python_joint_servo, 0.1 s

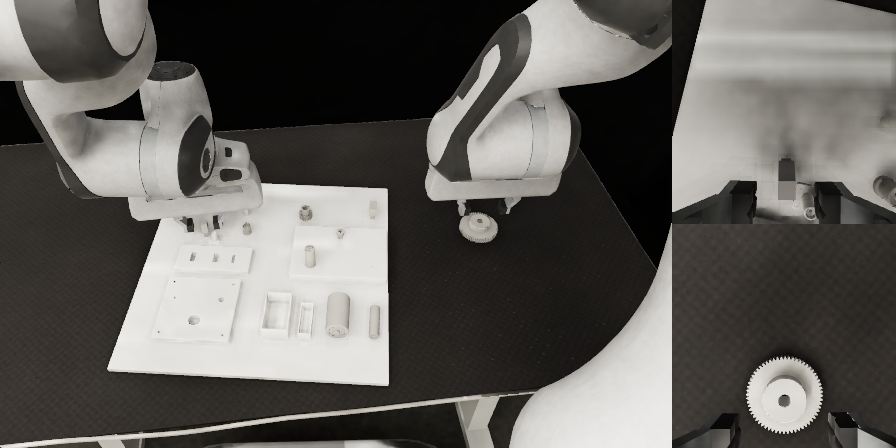R joints -8 29 3 -129 -3 158 43, 532 -289 55, 0 0 -100, 0 -100 0, 51. L joints -12 34 3 -124 -5 158 35, 547 166 35, 0 0 -100, 8 -100 0, 33. Camera -122 3 726, 69 -5 -73, -7 -100 0
right.servo_j([-0.133, 0.501, 0.057, -2.254, -0.059, 2.756, 0.753])
right.gripper.move(0.051)
left.servo_j([-0.216, 0.590, 0.056, -2.165, -0.080, 2.751, 0.606])
left.gripper.move(0.033)

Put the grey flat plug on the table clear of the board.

right.servo_j([-0.132, 0.508, 0.056, -2.246, -0.059, 2.759, 0.753])
left.servo_j([-0.213, 0.629, 0.055, -2.124, -0.085, 2.753, 0.603])
left.gripper.move(0.034)
